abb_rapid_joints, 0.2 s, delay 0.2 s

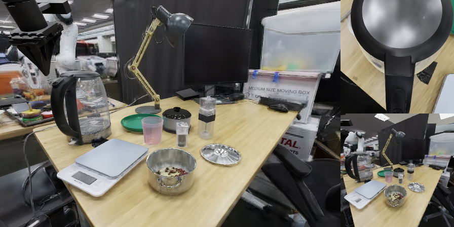R joints 19 95 101 -70 -10 -18, 327 129 252, 36 31 -88, 64 -77 -1, 0. Camera 229 -404 292, 69 65 -32, 69 -73 2
MoveAbsJ [19.0,94.9,101.2,-69.7,-10.1,-18.0], vmax, fine, tool0;
g_MoveTo 0.0;

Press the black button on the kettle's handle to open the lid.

MoveAbsJ [19.5,96.7,102.3,-67.7,-9.7,-16.8], vmax, fine, tool0;
